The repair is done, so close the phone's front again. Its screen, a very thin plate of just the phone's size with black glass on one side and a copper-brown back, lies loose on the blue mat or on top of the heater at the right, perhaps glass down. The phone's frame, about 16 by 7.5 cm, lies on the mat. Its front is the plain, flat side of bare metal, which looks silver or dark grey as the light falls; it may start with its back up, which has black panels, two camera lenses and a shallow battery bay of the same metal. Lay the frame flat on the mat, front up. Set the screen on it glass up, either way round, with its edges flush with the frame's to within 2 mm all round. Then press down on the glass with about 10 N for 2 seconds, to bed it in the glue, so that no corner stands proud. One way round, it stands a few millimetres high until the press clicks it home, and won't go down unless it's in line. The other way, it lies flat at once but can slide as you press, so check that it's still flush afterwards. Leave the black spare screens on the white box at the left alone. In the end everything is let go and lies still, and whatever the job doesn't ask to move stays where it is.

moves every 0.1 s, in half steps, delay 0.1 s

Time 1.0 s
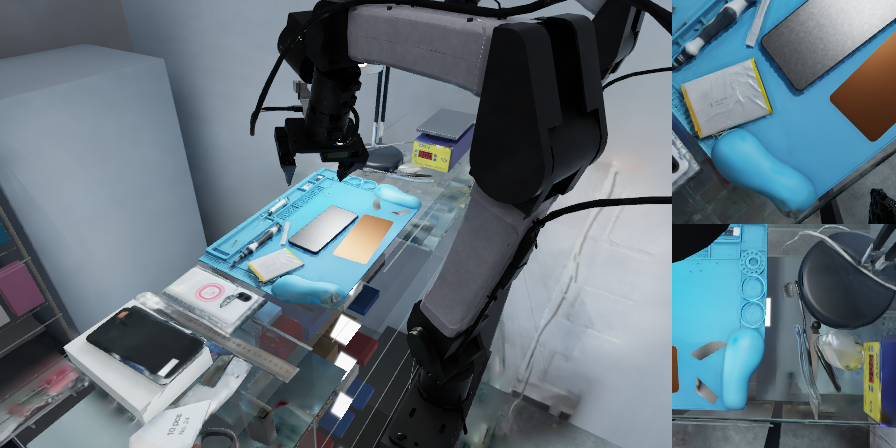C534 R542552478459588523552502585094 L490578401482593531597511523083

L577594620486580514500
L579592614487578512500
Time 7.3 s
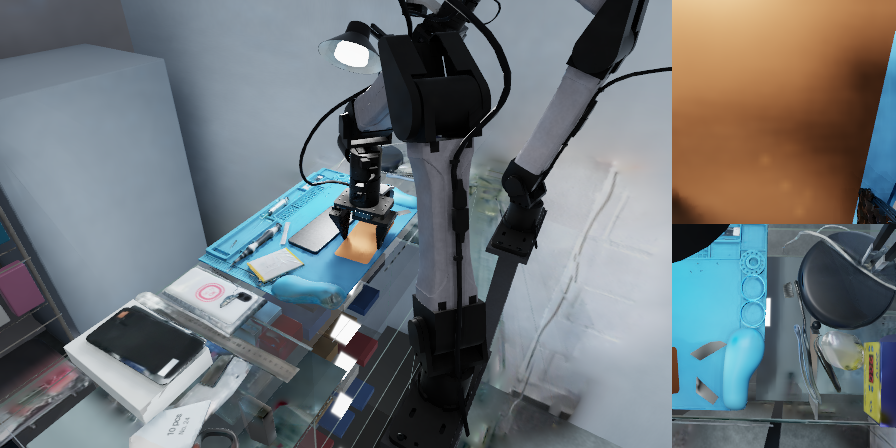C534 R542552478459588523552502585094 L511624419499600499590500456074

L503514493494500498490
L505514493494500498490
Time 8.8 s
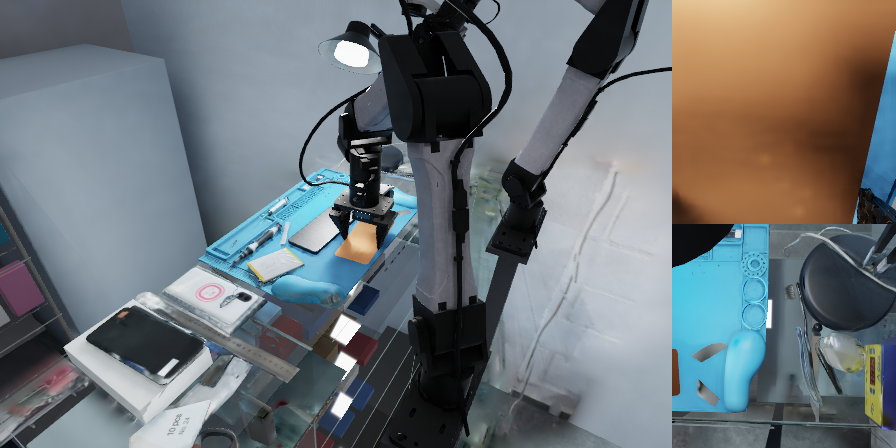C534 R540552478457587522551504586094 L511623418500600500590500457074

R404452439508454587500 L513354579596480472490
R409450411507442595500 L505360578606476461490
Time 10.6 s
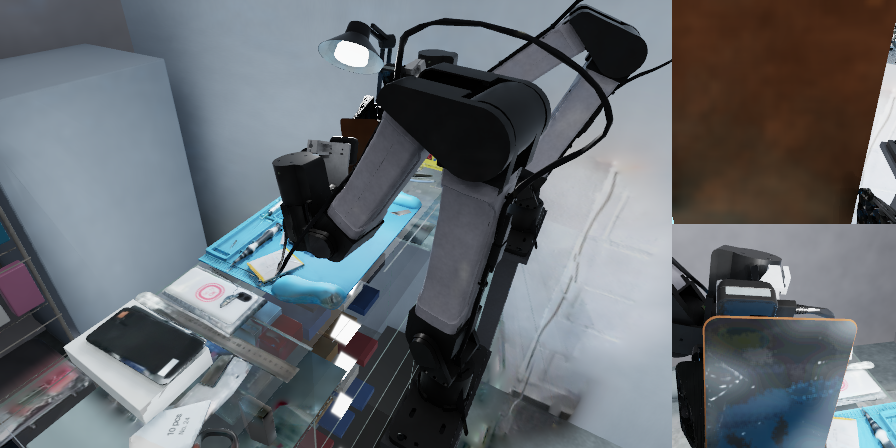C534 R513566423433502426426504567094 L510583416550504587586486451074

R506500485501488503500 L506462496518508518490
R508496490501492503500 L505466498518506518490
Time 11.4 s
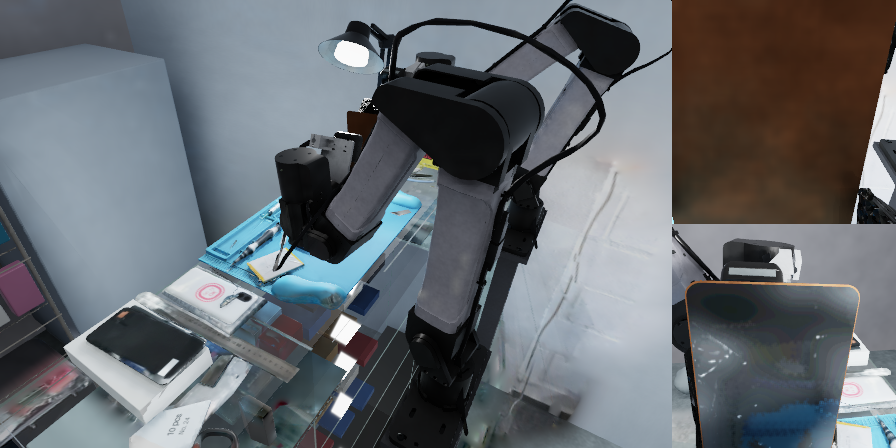C534 R513566421437501422422502563094 L511580415554501584584494447074

L497486501504500506490
L497490501504500506490
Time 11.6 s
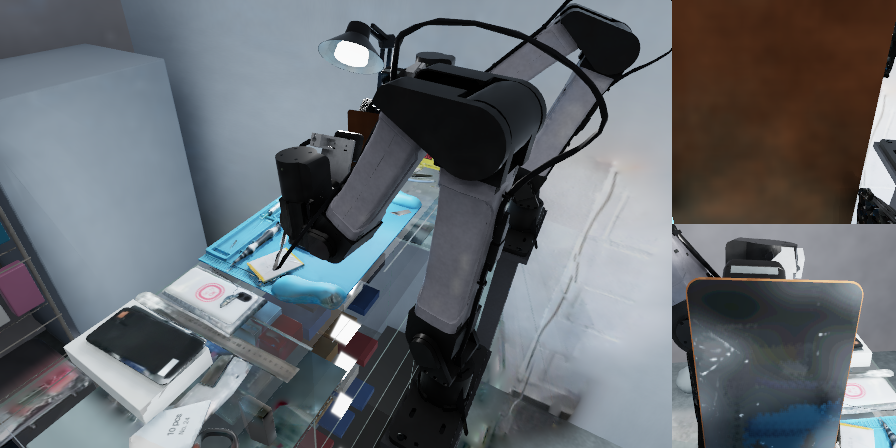C534 R513566421438501421422502562094 L511579415554501584584496446074

L497492501
hold
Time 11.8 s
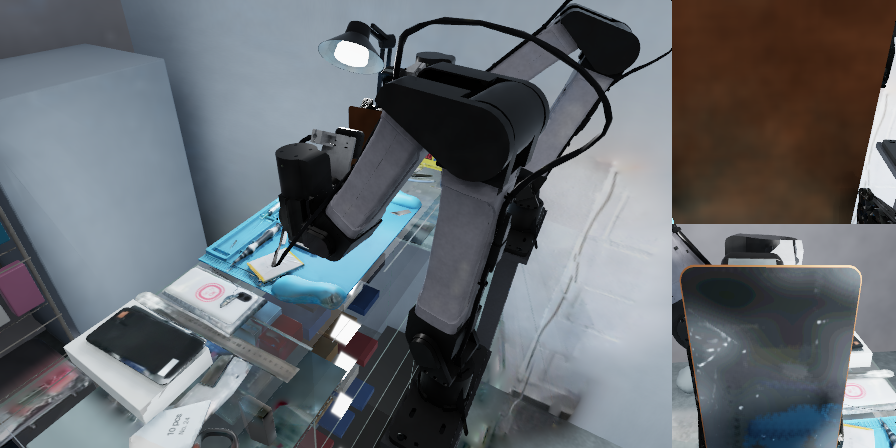C534 R514566421438501421421502562094 L511578415554500584584499446074

L499504502
L499504502
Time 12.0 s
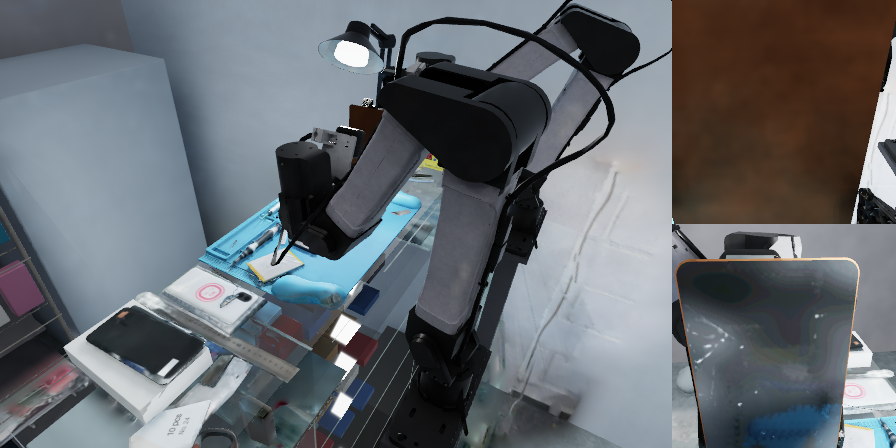C534 R514566421438501421421502562094 L511578415554500584584500446074

L499504502
hold
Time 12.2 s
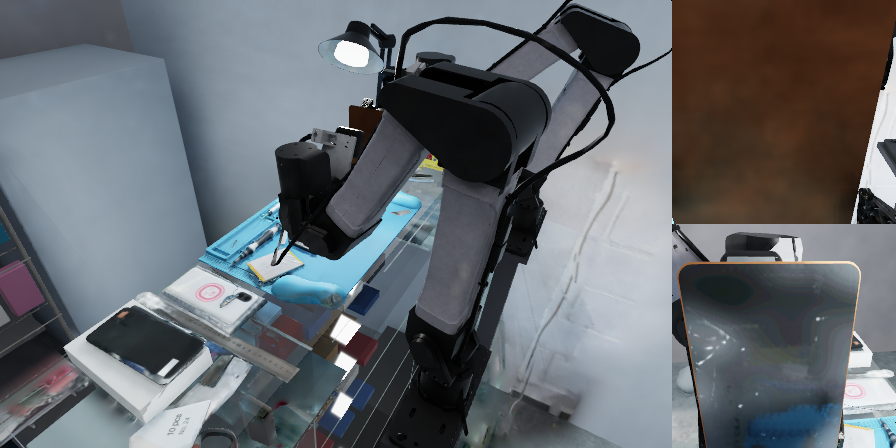C534 R514566421438501421421502562094 L511578415554501584584499446074

hold
hold
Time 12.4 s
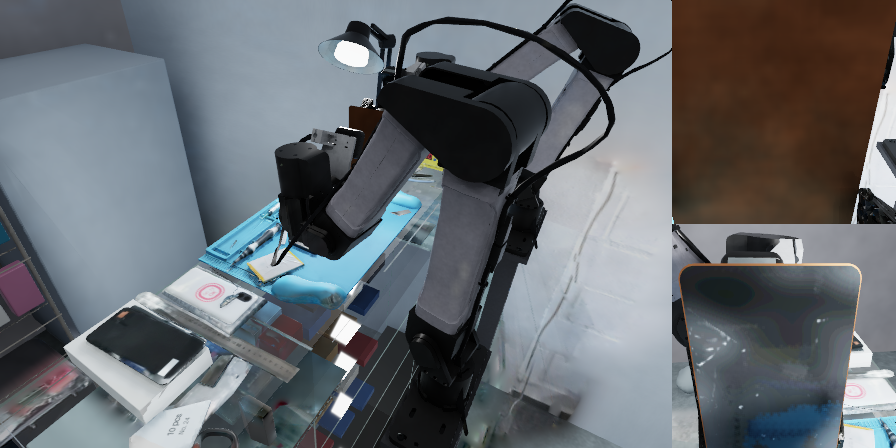C534 R514566421438501421421502562094 L511578415554501584584498446074

R494496493498498499500
R490494487499496497500
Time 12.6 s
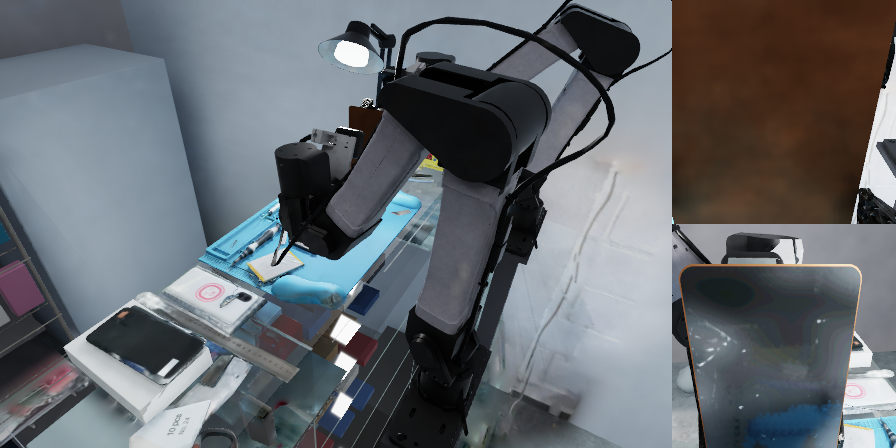C534 R514566421438501421421502562094 L511578415554501584584498446074

R487490480500492500500
R480484479499492502500
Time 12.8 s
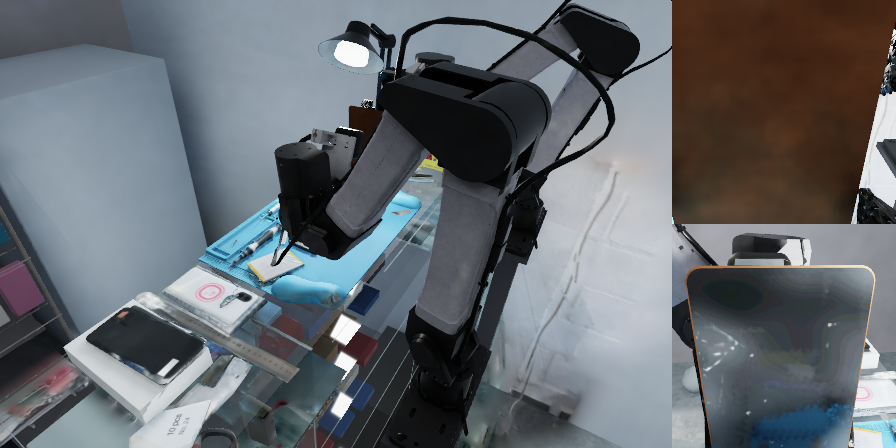C534 R513566419440501420420502560094 L511578415554501584584498446074

R480490481500492500500
R480492485500494500500
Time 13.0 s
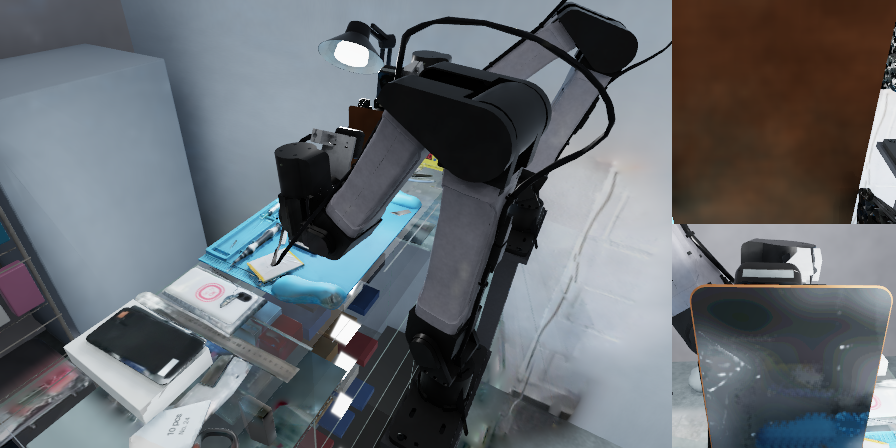C534 R512565417443501418418502557094 L511578415554501584584498446074

R483492489500496500500
R482496491500496500500
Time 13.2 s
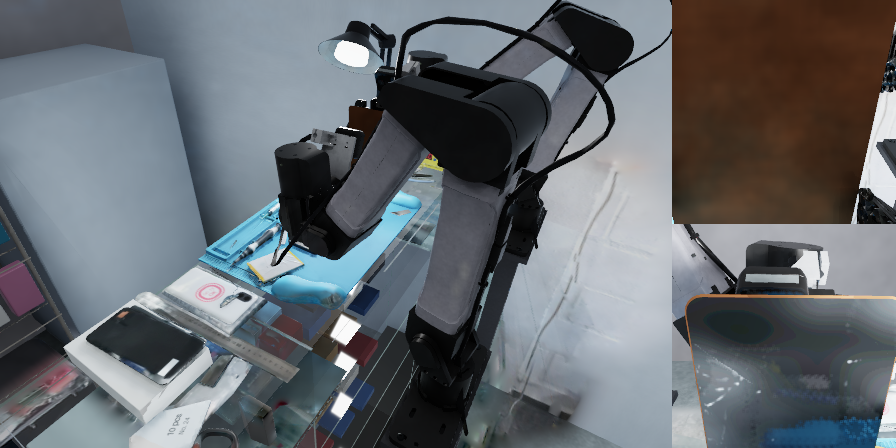C534 R512565415445501416416502555094 L511578415554501584584498446074

R487498495
R489498500
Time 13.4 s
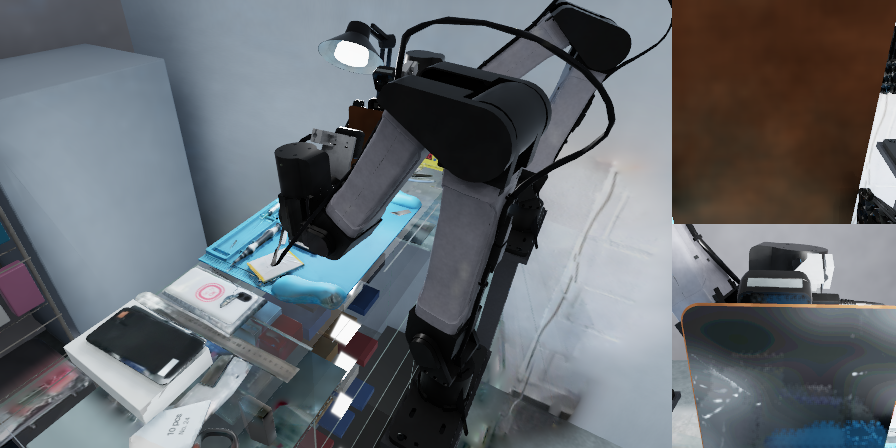C534 R511565414446501416416503554094 L511578415554501584584498446074

R492494503
R492494503
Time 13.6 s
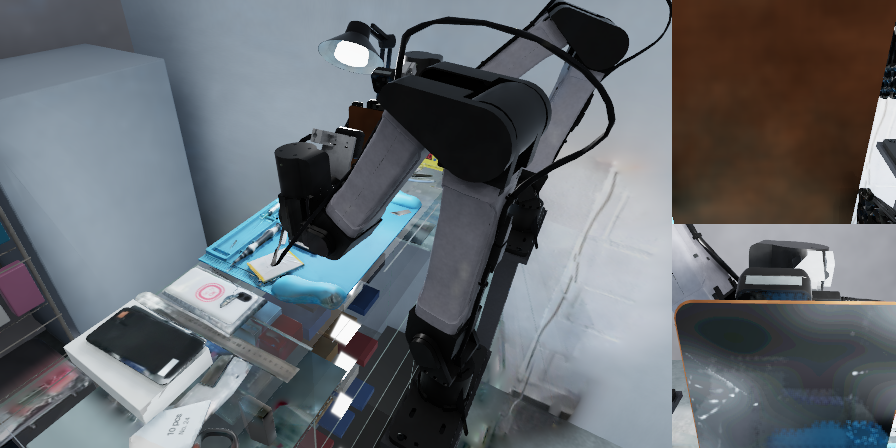C534 R511565414447501415415503553094 L511578415554501584584498446074

R492494503499502502493
R492494503499502502493
R492496503501502503486
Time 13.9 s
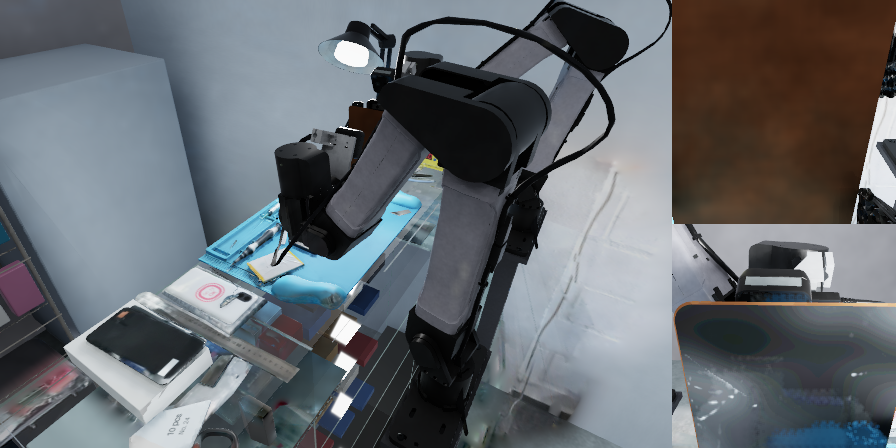C534 R510565414447501415415503553090 L511578415554501584584498446074

R495496502502502501486
R497498501502500501486
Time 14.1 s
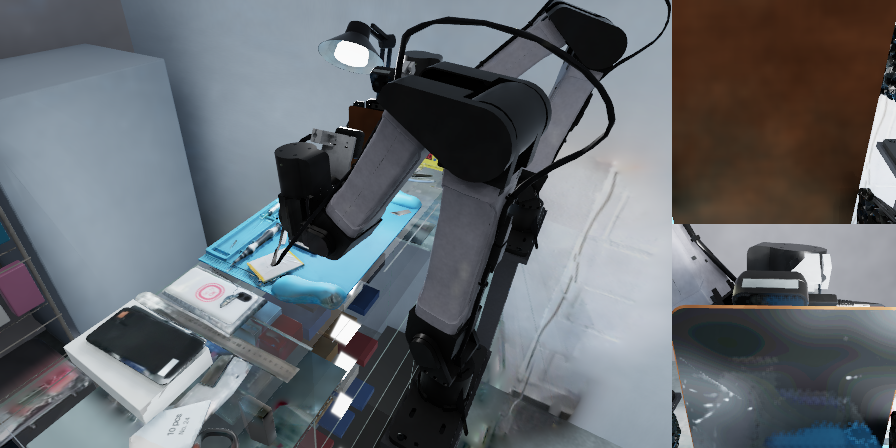C534 R510564414447500415415503553080 L511578415554501584584498446074

R499502502500500500486
R500504500500500500486
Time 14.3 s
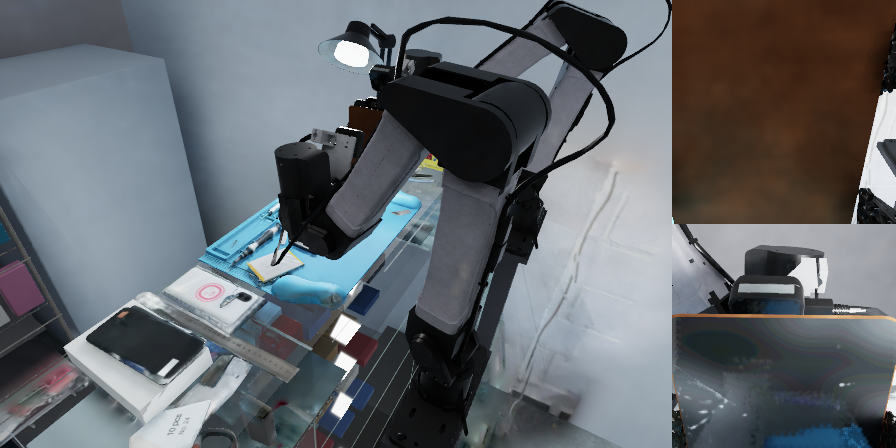C534 R510564414447500415416503553074 L511578415554501584584499446074

R500502500500500500486
R500502500500500500493
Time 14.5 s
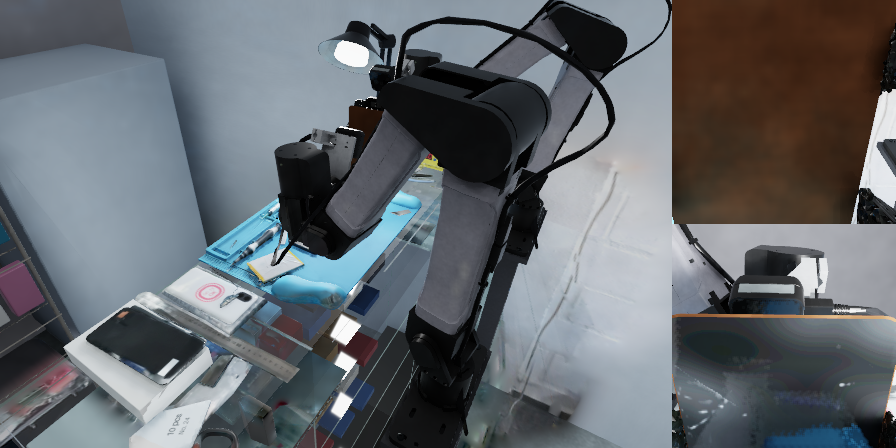C534 R510564414447500415416503553074 L511578415554501584584499446074

R500502500500500500493
R500502500500500500493
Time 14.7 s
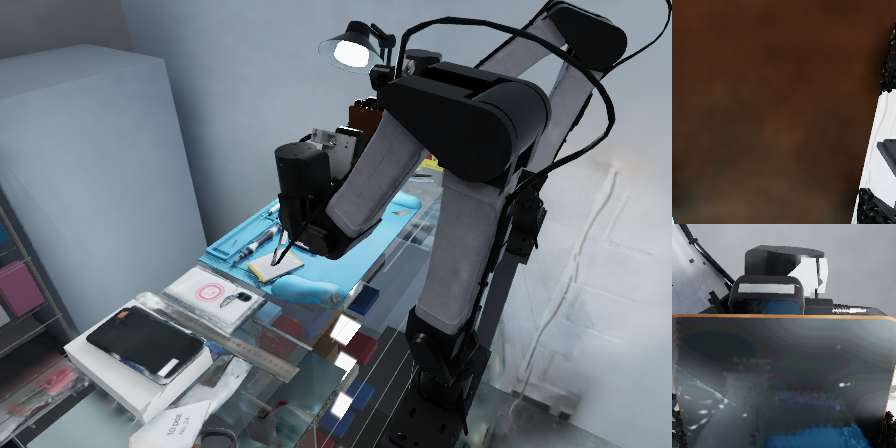C534 R510564414447500415416503553074 L511578415554501584584499446074

hold
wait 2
L500500500500500500521
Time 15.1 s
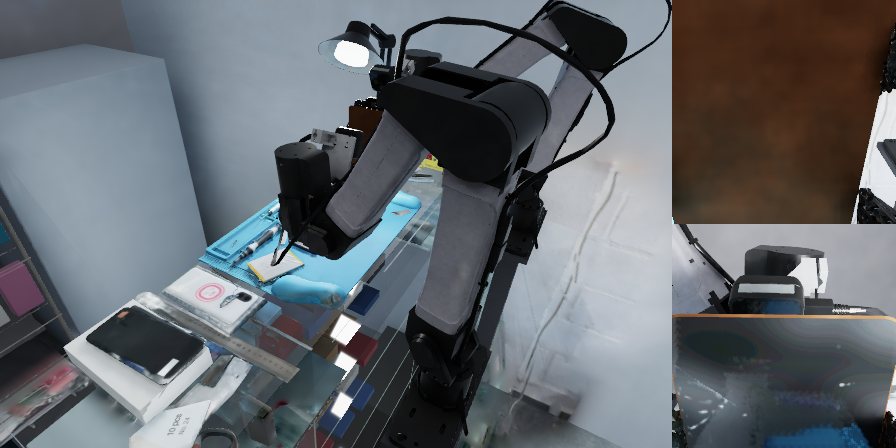C534 R510564414447500415416503553074 L511578415554501584584499446074

L500500500500500500521
L500500500500500500515
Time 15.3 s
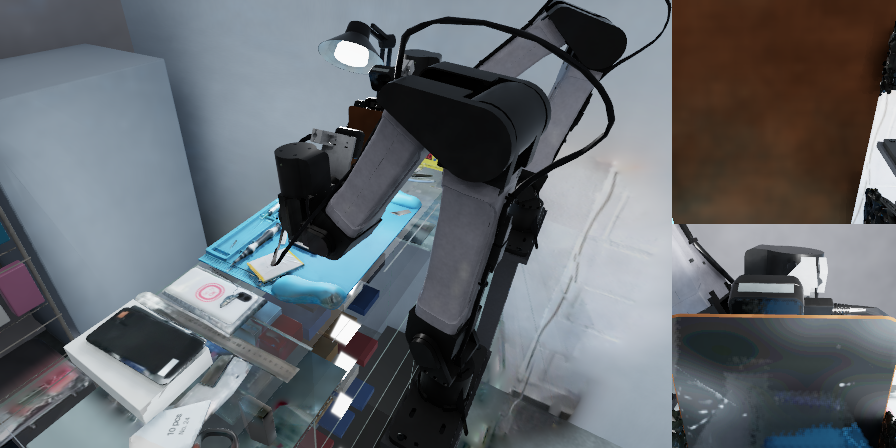C534 R510564414447500415416503553074 L511578415554501584584499446086

hold
hold
